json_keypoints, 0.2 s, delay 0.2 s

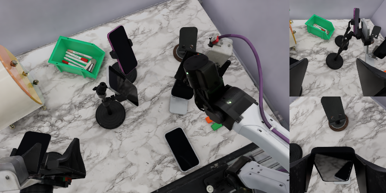R 352 -299 208, 75 -45 -49, -59 -79 -17, 76. L 264 129 340, 92 -36 -13, -32 -91 26, 90. Camera 121 -16 853, 30 -15 -94, -41 -91 1
{"right": {"points": [262.9, -245.8, 267.1, 380.6, -261.3, 216.1, 324.2, -337.2, 199.4]}, "left": {"points": [153.6, 173.2, 355.9, 246.4, 79.1, 354.0, 282.1, 179.7, 325.7]}}

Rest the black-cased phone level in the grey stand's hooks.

{"right": {"points": [283.6, -275.3, 326.1, 393.6, -304.8, 279.0, 358.1, -335.2, 248.3]}, "left": {"points": [153.7, 173.2, 356.1, 246.4, 79.1, 354.3, 282.1, 179.6, 326.0]}}
